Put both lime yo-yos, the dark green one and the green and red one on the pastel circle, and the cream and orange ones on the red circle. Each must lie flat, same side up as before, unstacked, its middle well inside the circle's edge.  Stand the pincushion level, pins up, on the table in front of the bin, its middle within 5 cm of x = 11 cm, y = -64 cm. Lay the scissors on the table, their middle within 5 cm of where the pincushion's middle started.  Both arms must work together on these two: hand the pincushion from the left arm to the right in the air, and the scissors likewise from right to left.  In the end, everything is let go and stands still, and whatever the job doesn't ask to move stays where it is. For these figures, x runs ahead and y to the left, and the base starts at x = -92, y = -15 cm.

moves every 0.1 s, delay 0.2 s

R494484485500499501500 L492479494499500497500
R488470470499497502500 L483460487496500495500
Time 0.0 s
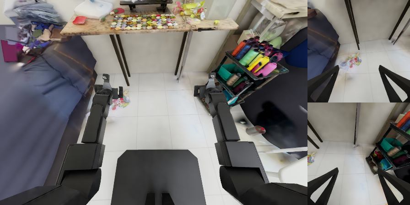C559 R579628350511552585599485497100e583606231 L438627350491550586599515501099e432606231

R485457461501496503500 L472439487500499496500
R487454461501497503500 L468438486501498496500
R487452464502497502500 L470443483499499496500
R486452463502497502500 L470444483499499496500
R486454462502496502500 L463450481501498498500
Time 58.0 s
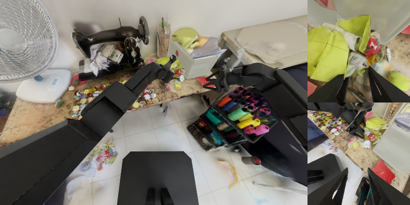C560 R562602336436569535549500587049e627570251 L525623368554570546565500424043e447582288

L500499500500500500480
L500499500500500500492
L500499500500500500491
L500500500500500500491
hold
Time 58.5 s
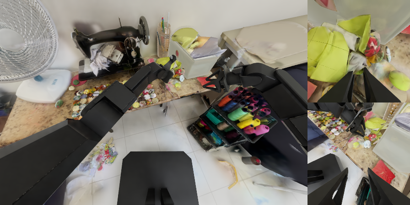C560 R562602336436569535549500587049e627570251 L525623368554570546565500424020e447582288

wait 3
L500497500
L499494499
L492491494
L485488489
L492492483501507499490
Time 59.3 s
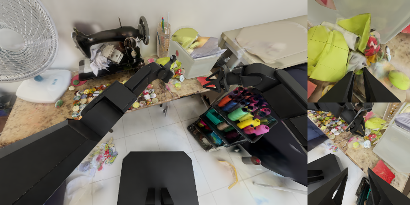C560 R562602336436569535549500587049e627570251 L525622368553571546565500424020e447582288

L499504479500512499490
L502504487500508500490
L505504493499507501490
L507502497500508500490
L506502502500507501490
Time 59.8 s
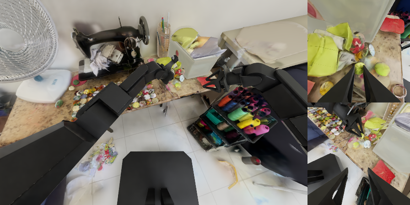C560 R562602336436569535549500587049e627570251 L527618361561569539554500416020e443582287

L505502503499506501490
L506501501499505501490
L501506501
L498509501
L497511500
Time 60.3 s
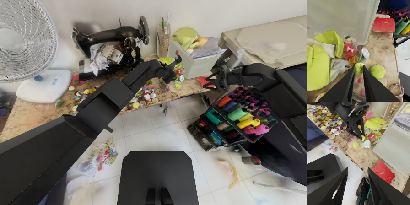C560 R562602336436569535549500587049e627570251 L531618360565570532544500410020e445579291

L498510499
L499508499
L498506499
L498505499
L498504500
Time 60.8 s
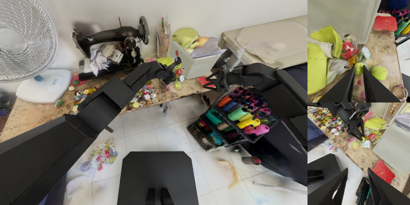C560 R562602336436569535549500587049e627570251 L531621361565569531544499410020e446578291

L497504499
L497504500
L498503499
L498503499
hold
hold
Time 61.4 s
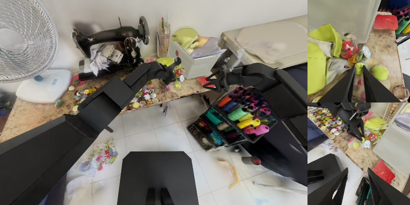C560 R562602336436569535549500587049e627570251 L531621361564570531544500410019e446578291

L499500500500499500519
L499500500500499500519
L500499500500500499514
hold
hold
hold
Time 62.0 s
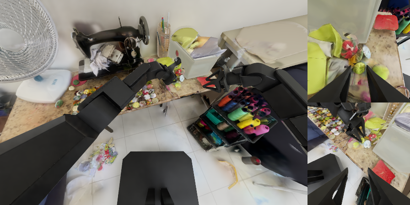C560 R562602336436569535549500587049e627570251 L531621361564570531544500410036e446578291

hold
L500496499
L500492499
R486503501500506501500 L500488499
R471507502500513501500 L499483500
R465506494501506502500 L498486501
R454503491502504504493 L488487498
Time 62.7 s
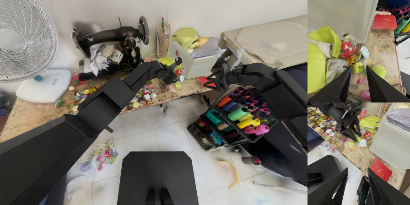C560 R564603339442570541558500582049e626571251 L531620360564571530543500410036e445579291

R462503499502511501493 L480486493
R464501494502506503500 L482488496
R461500492502504504500 L479488494502501498500
R470502497501508501500 L473488489501503498500
R463504494501508503500 L463489488501503498500
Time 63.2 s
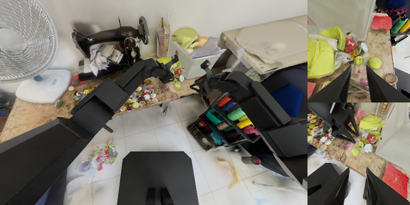C560 R549607338448569551570500571042e615583249 L525615357564570531543500410036e439580288

R458504494501507504493 L462490489501503498500
R459505493501508503493 L465487488502504498500
R462503495501508502500 L467487489502504498500
R459503492500507504500 L466488489501503498500
R461503494501508503500 L465489488501503498500
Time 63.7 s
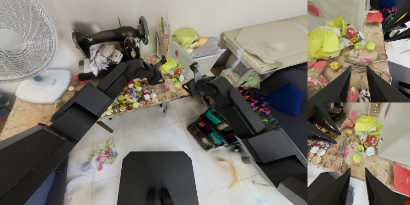C560 R539610340461568561583499555035e603593248 L510612351568569526536500407036e425580282

R462504494501508503500 L465489487501503498500
R461504494500508503493 L464490488501503498500
R462505495500509503493 L465489488501503498500
R462507495500509503500 L465489488501503498500
R474508494498504502500 L465489488502503499500
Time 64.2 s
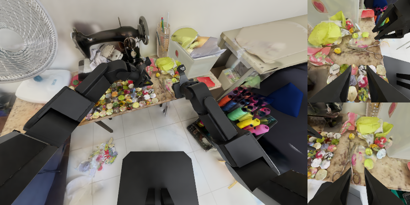C560 R526612340472567569592499538030e586602247 L494608344571567522530499405036e411578275

R485506493 L465489488501503499500
R497502497 L466488488501504498500
R498502497 L465489489501503498500
R498502497 L464490488501503498500
R498502497 L464491487501503499500
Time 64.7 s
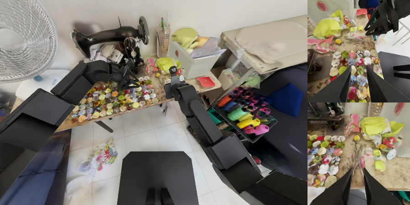C560 R518613339475566571594501533028e576605247 L478604337574565517522499403036e398572269

R498502497 L465489488501502499500
R498501498 L465489488501503499500
R498500499 L468490489501503498500
L478493495e491494490
L481495497500500499500
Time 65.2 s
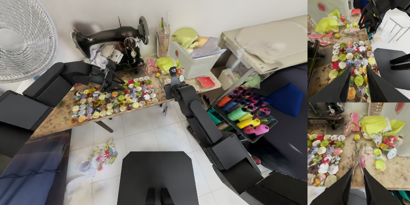C560 R518614339475567570594501533028e576605246 L462601330577563512515501401036e388566262

L483495495
L479495497500500500500
L481495497
L486496499
L489496499500499499500
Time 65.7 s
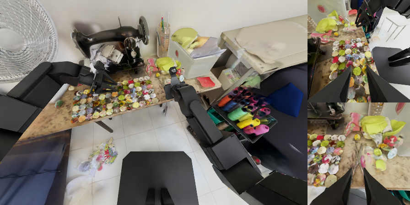C560 R518614338475567570594501533028e576605246 L454599326578562509511501401036e384563258

L489497498499500498500
L489497499e493489498
L488496500e492488498
L488499498
L494496502
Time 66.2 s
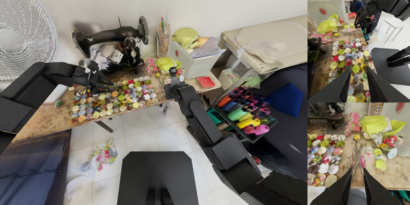C560 R518614338475567570594501533028e576605246 L450598324580559508510500401036e383561257

L497497503
L497497503
L497497503
L497497503
L497497503
L497496503
L497497502
L499499501
L500499500
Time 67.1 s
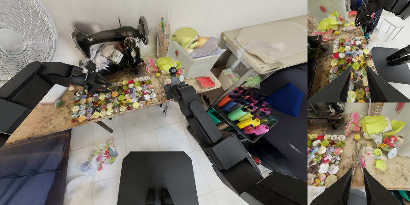C560 R518614338475567570594501533028e576605246 L448597325579560509511500401036e381559256

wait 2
R498506510
R496511518
R496509517
R494500519
R493498519503500501500
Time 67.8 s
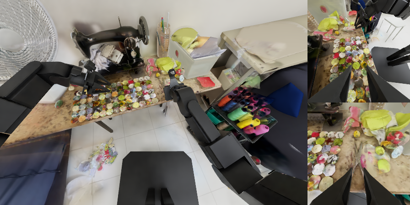C560 R518619340475568569594501533028e576605247 L448597325579560509511500401036e381559256

R494499517
R496500512
R497499510
R497499508
R497498508
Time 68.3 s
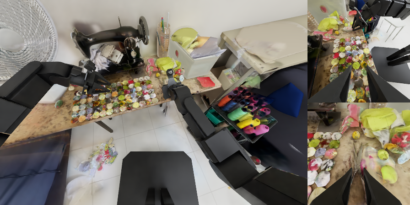C560 R516623345476568569594500533028e574605250 L448597325579561509511500401036e381559256

R497499507
R497500506
R498502505
R498504504
R499504503
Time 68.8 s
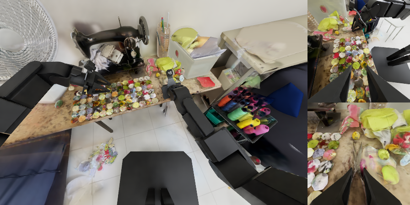C560 R516624346475566571594500533028e574605250 L448597325579561509511500401036e381559256

R499504503
R499503503
R499503503
R500503502
R499503502
R499503503
R499502503
R499503503
R502503503499500500494
R504503504499500500494
R507503505499500500487
R508502505499500499490
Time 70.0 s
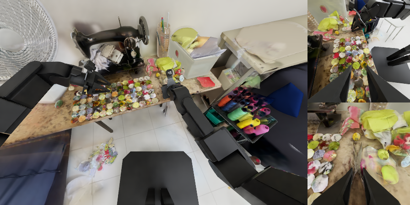C560 R515624346474565572594501533024e573604250 L448597325579561509511500401036e381559256

R509502505499501499482
R509503505499501499486
R509503505499501499488
R509503505499501498488
R509503504499501498488
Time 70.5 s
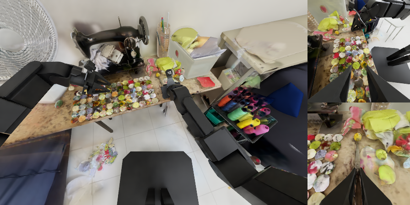C560 R515624346473565571594502534013e574604250 L448597325579561509511500401036e381559256

R509503504
R509503504
R509503504
R508503503
R508503503
R508503503
R508503503
R508503503
R508500503
R508496503
R508491503
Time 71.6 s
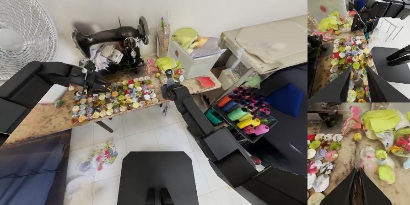C560 R515624346472565571594502535013e574604251 L448597325579561509511500401036e381559256

R507485504
R506474505
R505465506
R504468508504501501490
R502472510506501502490
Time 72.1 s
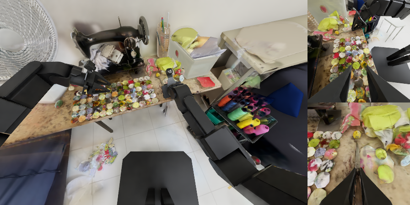C560 R516623345474570567594501534013e574604252 L448597325579561509511500401036e381559256

R502480508505501501490
R502482507504500501490
R501482507504500501490
R502482508505501501490
R502485507504501501490
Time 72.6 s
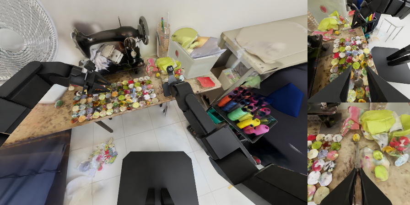C560 R516619346475569567594501534013e574604252 L448597325579561509511500401036e381559256

R501492503
R501496501
R501498501
R501498501
hold
